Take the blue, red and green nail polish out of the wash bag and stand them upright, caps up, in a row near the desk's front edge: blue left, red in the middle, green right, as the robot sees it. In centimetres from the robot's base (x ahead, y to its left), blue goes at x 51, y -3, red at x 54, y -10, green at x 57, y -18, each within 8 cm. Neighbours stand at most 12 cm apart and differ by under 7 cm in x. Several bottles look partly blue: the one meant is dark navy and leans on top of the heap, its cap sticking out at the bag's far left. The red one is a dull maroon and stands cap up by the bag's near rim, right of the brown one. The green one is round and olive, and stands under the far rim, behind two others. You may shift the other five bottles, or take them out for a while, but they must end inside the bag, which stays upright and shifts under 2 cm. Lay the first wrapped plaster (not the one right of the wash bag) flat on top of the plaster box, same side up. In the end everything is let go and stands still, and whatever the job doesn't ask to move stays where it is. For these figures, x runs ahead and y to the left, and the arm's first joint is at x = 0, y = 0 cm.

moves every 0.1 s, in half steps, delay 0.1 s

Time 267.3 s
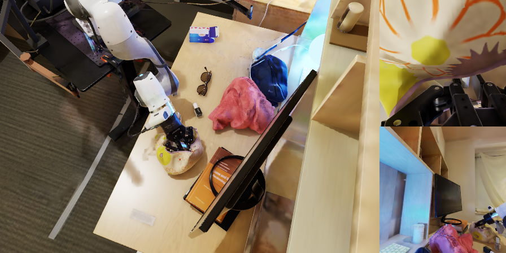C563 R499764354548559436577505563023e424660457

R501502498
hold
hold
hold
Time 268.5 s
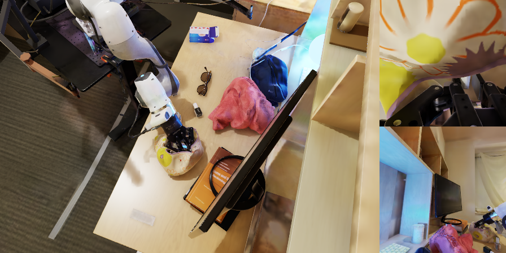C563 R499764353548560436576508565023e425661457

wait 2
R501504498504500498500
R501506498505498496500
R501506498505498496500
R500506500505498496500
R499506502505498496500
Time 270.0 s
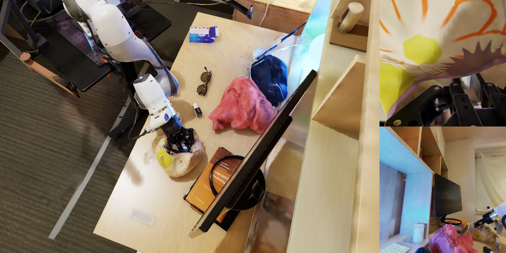C563 R499764353550560437575507565023e422662456

R498506509
R497506510
R496506515
R496506519
R496506519
R496506519
R496506519
R496506519
R496506519
R496506519
R496506519
R496506519
R494506521
R495506524
R494506525
R494506528
R494506528
R492506527
R494506525
R494506525
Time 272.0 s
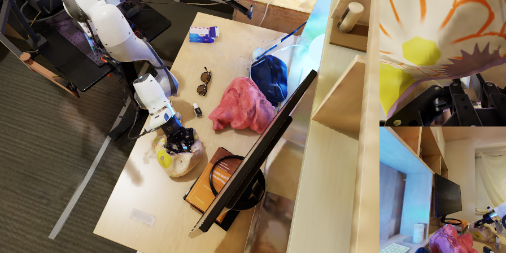C563 R499764353550560437575507565023e422662456

R494506525
R494506525
R494506525
R494506525
R493506530
R493506532
R493506537
R491506538
R493506537
R492506534
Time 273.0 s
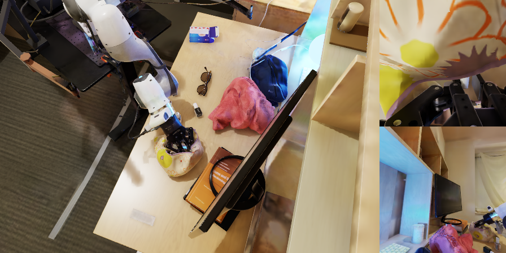C563 R499764354550559436575506565023e422662456

R493506532
R492506531
R492506531
R492506531
R492506531
R492506531
R491500526
R488494519
R488494519
R488494519
R488494519
R488494519
R488494519
R488494519
R490494517
R491494516
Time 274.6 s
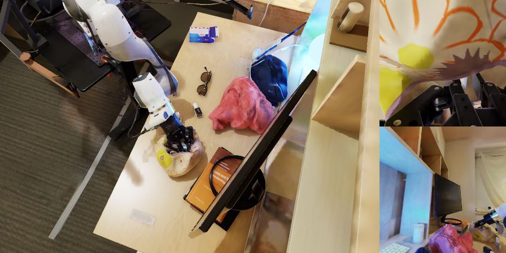C563 R499764355550559437575506565023e422661456

R493494510
R496494502
R498494496
R502494494
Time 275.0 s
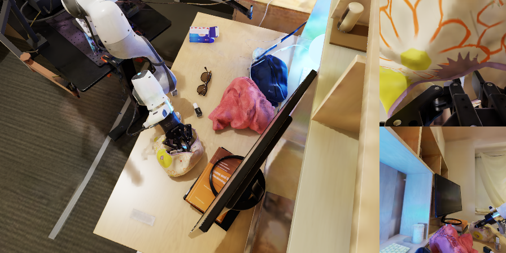C563 R498764357550561438575506566023e422658457

R505492494
R508494493
R506494495
R506496495
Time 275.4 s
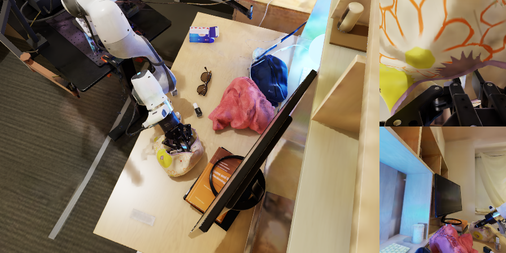C563 R497764357549561438575506565023e422658457

R506498495
R504500495
R502500494
R502500494
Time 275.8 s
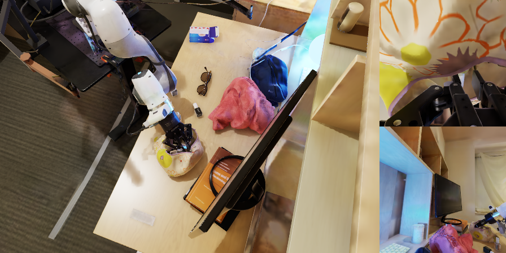C563 R498764357549561438575506565023e422658457

R502500494
R502502497
R501504498
R501504498
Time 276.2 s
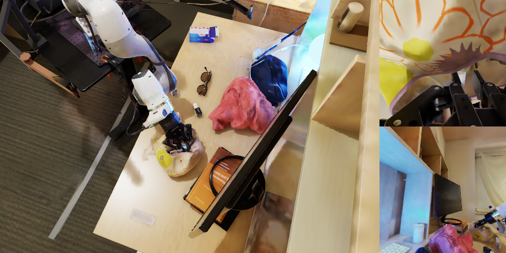C563 R498763356549560437576506565023e422658457

R501504498
R501504498500500500495
R501504498500500500495
R501504498
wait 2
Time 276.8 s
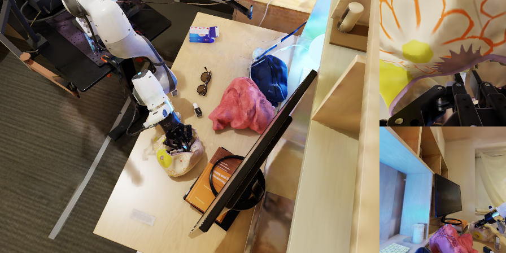C563 R498763356549560437576506565017e422658457

hold
hold
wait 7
R500498500495498504507
R500498497490496507507
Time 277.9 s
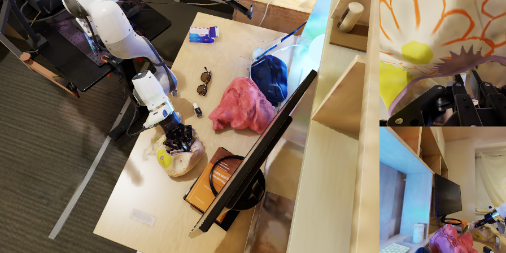C563 R498764356549560437576506565018e423659457

R502498494483496510505
R503496490479496512500
R506498489476496512500
R505500486476494512500
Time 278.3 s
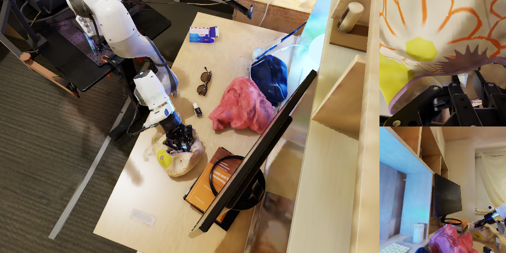C563 R498764355547559435574513565025e426659458

R504500488481496508500
R500498490485496504500
R496496492489498502500
R495496494490498500500
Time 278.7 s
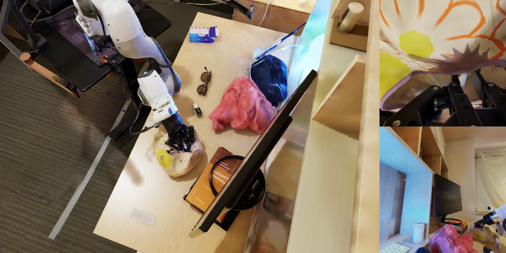C563 R499764355546557432573520566025e430661460

R496496495493498500500
R497496498494498498500
R495498496495500496500e497506498
R495498496e500504500
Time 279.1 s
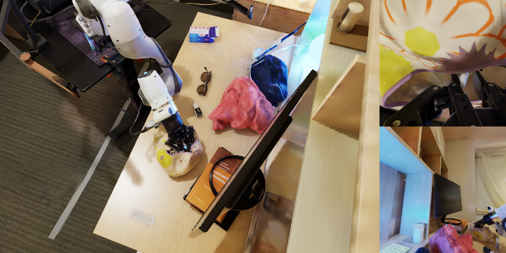C563 R499764354546556431572522566025e429662459

hold
hold
hold
hold
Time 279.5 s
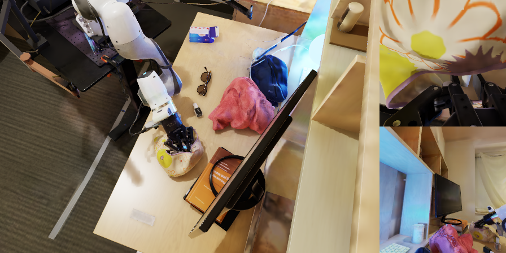C563 R498764354546555430572523565025e429662459

R503500500
R504502498
R505502496
R505504494
R505504496
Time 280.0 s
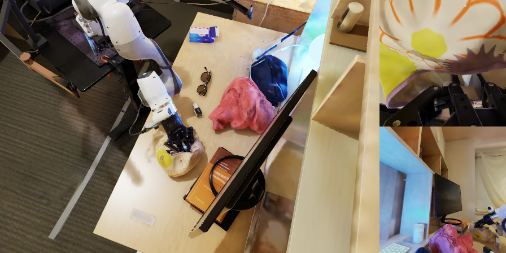C563 R499764353546555430572523565025e429663459

R504502498
hold
hold
hold
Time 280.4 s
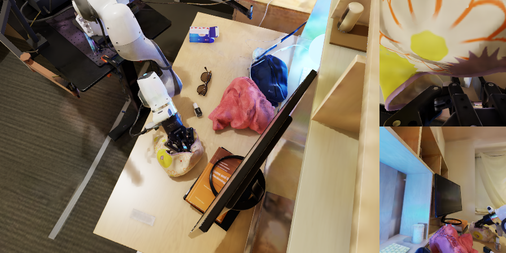C563 R499764353546555430572523565025e429663459

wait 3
R502502501
R502504501
R503506500
R503506500
R503504500
hold
hold
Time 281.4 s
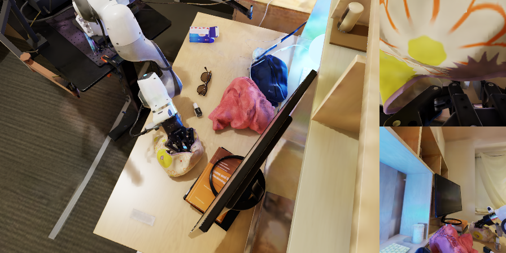C563 R499765353546554430572522565025e429664459

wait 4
R498502499500500503500
R498502499499500504500
R497502500497500508500
R497504500496500509500
R497504500496500509500
R497502498495500506500
R495500496496500505500
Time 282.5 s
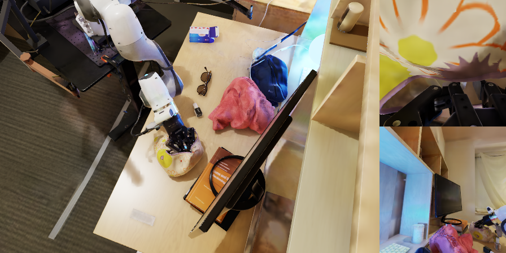C563 R500765353546555430572524565025e430664459

R492502497496500505500
R492502497496500505500
R494502498
R496502499
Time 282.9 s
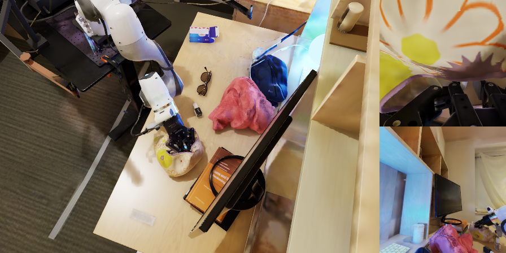C563 R500765353545555429571525565025e431664459

R496500499
hold
hold
hold
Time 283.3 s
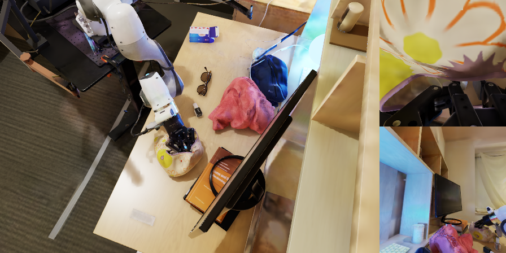C563 R500765353545555429571526565025e432664460

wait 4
R498502503502500501500
R496502505
R496502505503502502500
R495502506505502504500
R496502509506502505500
R496502512508500506500
R496500512506500505500
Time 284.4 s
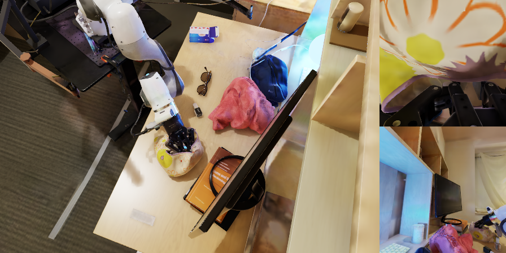C563 R499765352543555429572526564025e432664460

R496500512505500504500
R496500512
R496500512
R496500512
R496500512
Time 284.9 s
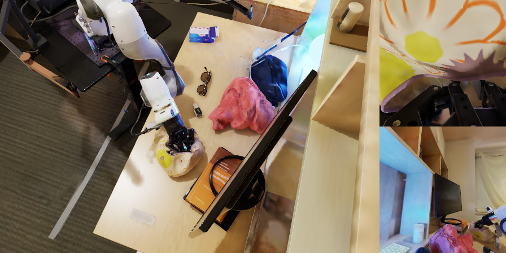C563 R499765352543556429572526564025e432664460

R496500512
R497500510
R500500507
hold
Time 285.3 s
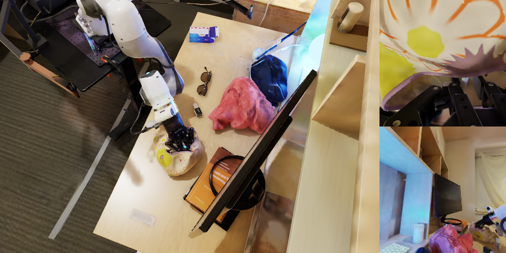C563 R498765354542558430572526565025e432662461

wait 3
R502500497
R501496498
R501492498
R498490503509498504500
R494490508516498509500
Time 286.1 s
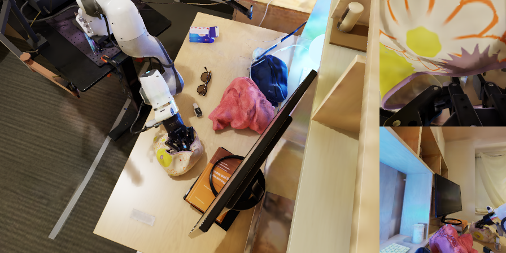C563 R498765354542558431571526565025e432661461

R490488513523498512500
R486486515526496515500
R484484518525496516500
R482480517524496515500
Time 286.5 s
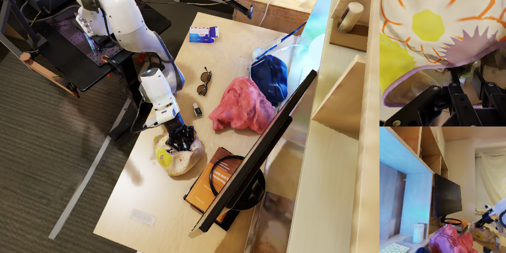C563 R498765356539568438569523568025e431655463

R484482511517496510500
R489484504508496506500
R491488498
R494492498
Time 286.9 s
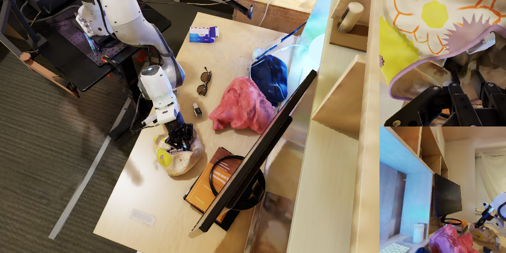C563 R496764358535576445568520571025e430650464

R495492496
R498490493
R499488492
R499490494
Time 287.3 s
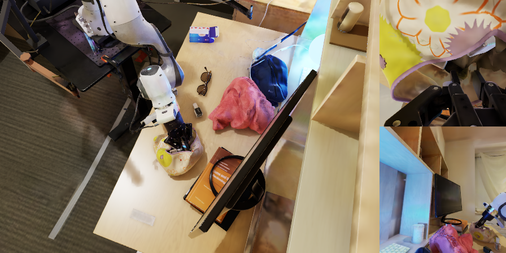C563 R496764358535576445567521571025e429649464

R504494498
R504498501
R506500502
R503500502
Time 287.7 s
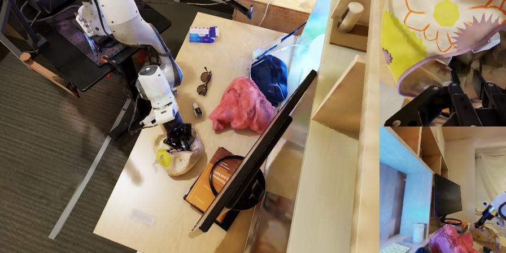C563 R495763357535576445567521572025e428649464

hold
hold
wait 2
R501502496496504492492
R503504492494508485492
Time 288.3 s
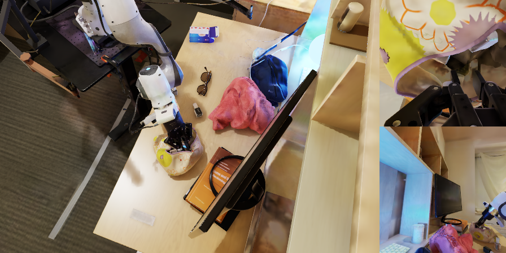C563 R496763357536576445567520572023e428649464

R504506488490510477495
R506512485488512473500
R508516483489514472506
R509518482488514469505
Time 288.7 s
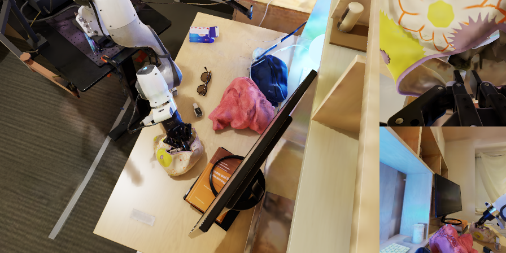C563 R496762357540570441570518569017e426651462

R513516480489514467500
R514512475491514466500
R514510475492510474500
R511510476494508481500
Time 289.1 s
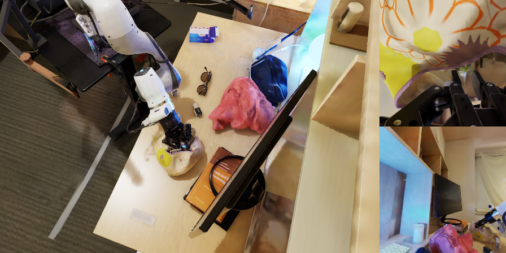C563 R496763356545562436575512565022e424656458

R511508478497506488500
R512506481497504490500
R512504484499504492500
R511506486499504492500
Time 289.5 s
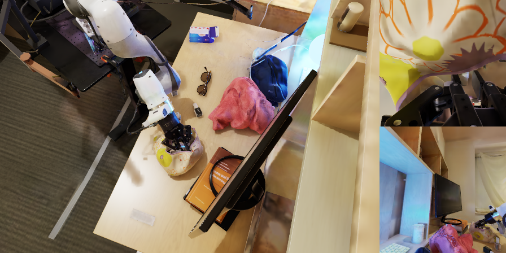C563 R497763355547559434576510564022e423659457

R507508488498504493500
R504508491
R504506495
R504502498
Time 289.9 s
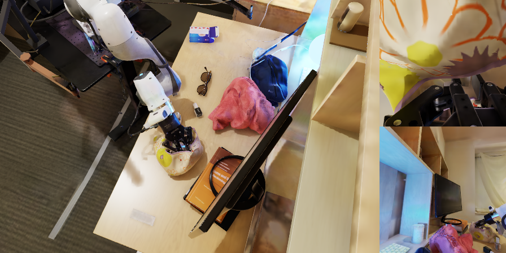C563 R497764354547557433578508562022e423661456

hold
R503496502
R502496504
R501498506
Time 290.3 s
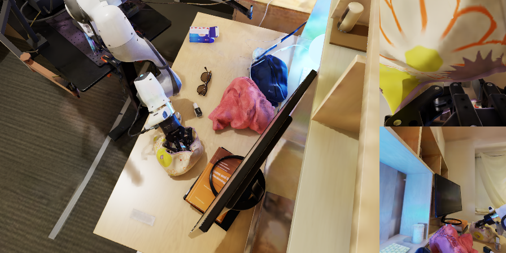C563 R498764353548556433578508562022e423663456

R499500504
R498500503
R496500502
R496500502
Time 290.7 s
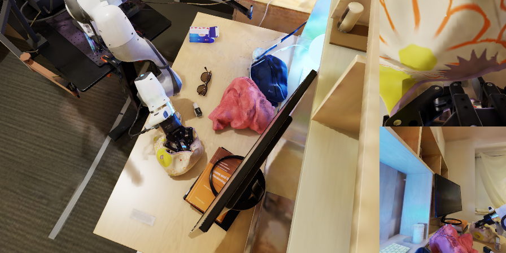C563 R498764353548556433578508562022e424662456

R496500502
R496500502
R496500502
R496500502
R496498502
R496498502
R498498503
R498498503
R498500503
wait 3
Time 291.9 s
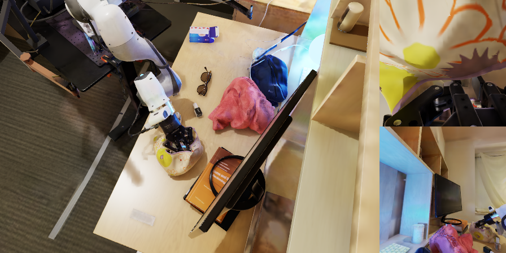C563 R498764353548557433578509562022e424662456

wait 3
R502502497
R505502496
R506504495
R509504492
R509504492
R507504490
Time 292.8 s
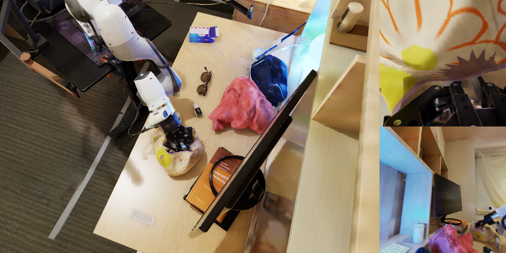C563 R498764354547557433578508562022e424662457

R507502490
R506502489
R506502489
R506502489
R504502491
R505504494
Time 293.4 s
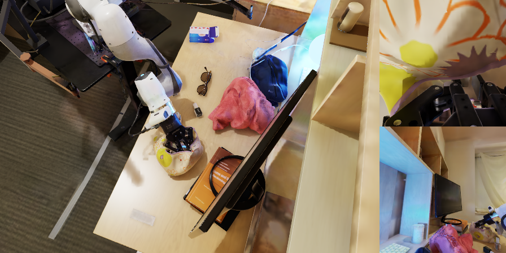C563 R498764353547557433578508562022e424662457

R502506497
R502506497
R501504498
hold
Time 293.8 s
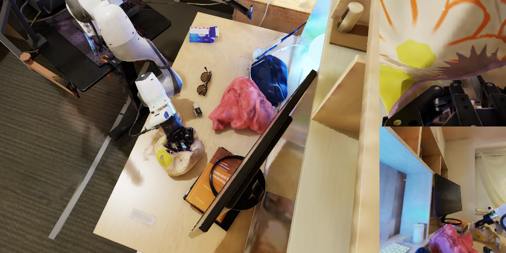C563 R499764353547557433578508562022e424662457

hold
hold
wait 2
R500498500500500500494
R500498500500500500494
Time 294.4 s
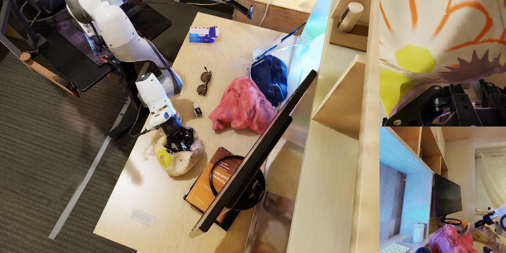C563 R499765352547557433578508562022e424663456

hold
hold
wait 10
R500500503500500500494
R500500503500500500494
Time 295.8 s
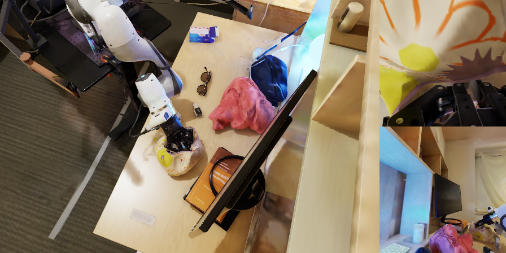C563 R499765352547557433578508562016e424663456

R500500503500500500495
R500500503500498500495
R500500503500498500495
hold
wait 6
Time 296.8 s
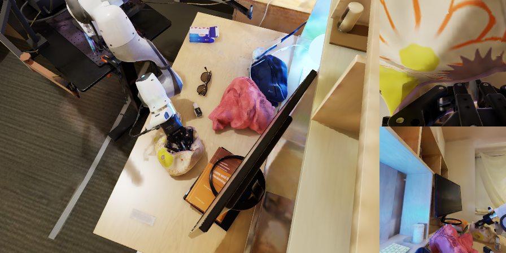C563 R499764352548557433578508562015e424663456

hold
R496500499
R496500499
R496500499
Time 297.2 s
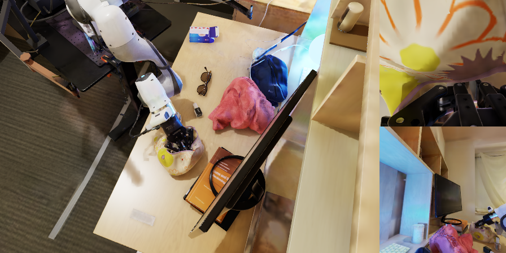C563 R499764353548557433577508563015e424663456

R496500499
R497500498
R497500498
R497500498
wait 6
R498500499500500500514
hold
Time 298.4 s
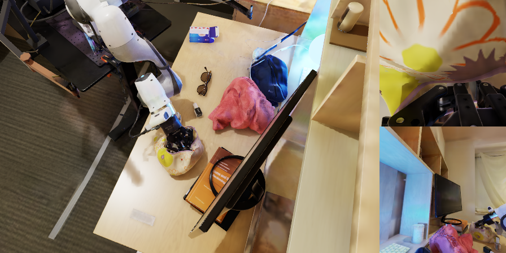C563 R499764353548557433578508563015e424663456

hold
R502500501500500500491
R504498501500500500487
R504498501500500500490
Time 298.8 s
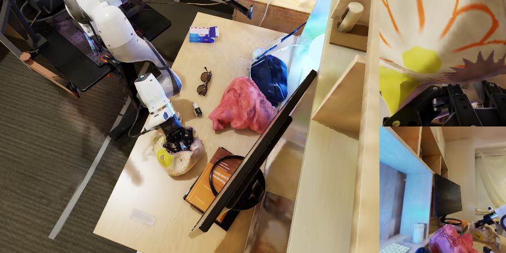C563 R498765352548557433578508562021e423663456

R504500501
R504500501
R504500501
R504500501
R504500501
R504500501
R504500501
R504500501
R504500501
hold
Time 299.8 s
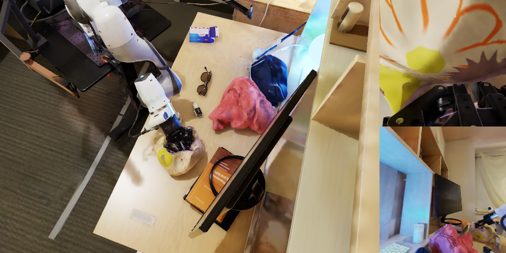C563 R498765352548557433578508563016e423663456

hold
hold
hold
R495500496
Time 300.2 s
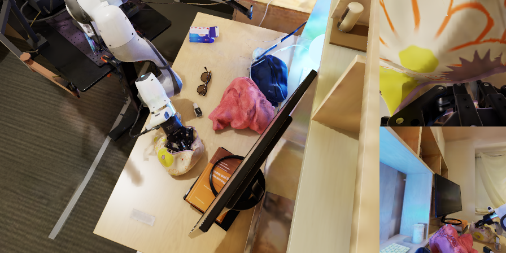C563 R499765353548557433577508563016e424663456

R495500496
R495500496
R495500496
R495500496
R497500498
R497500498
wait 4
R498500499500500500493
R498500499500500500493
R498500499500500500495
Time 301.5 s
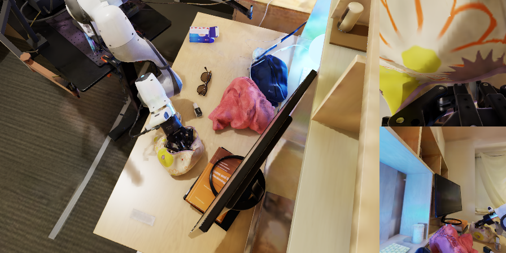C563 R499765353548557433578508563014e424663456

R498500499500500500495
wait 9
R502500501500500500514
hold
hold
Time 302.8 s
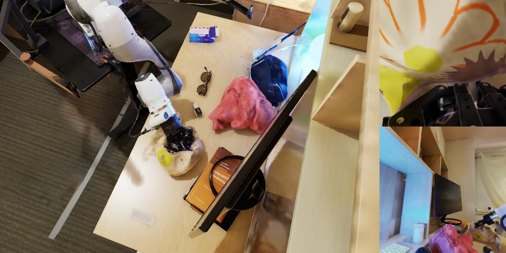C563 R498765352548557433578508562019e424663456

R502500501500500500490
R502500501500500500487
R502500501500500500490
hold
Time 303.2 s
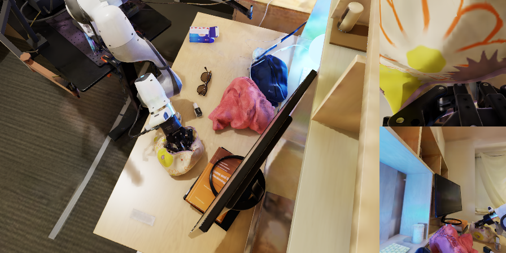C563 R498765352548557433578508562015e424663456

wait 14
R502498504
R502498504
R501498506500498503500
R500498507
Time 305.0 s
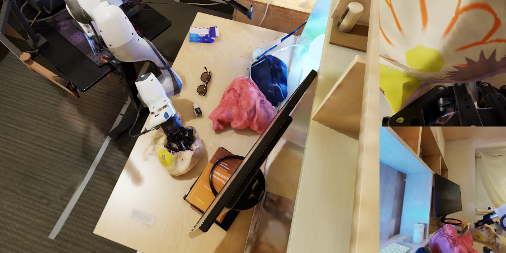C563 R499765353548557433578508562015e424663456

R496498505
R493498502
R493498502
R493498502
R493498502
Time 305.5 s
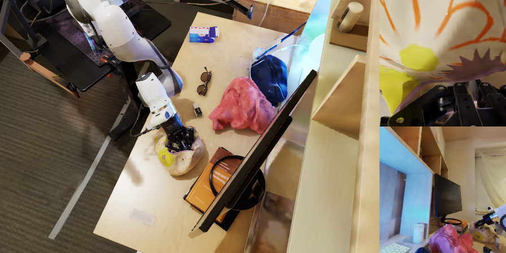C563 R499764353548557433577508563015e424663456

R493498502
R493498502
R494498501
hold
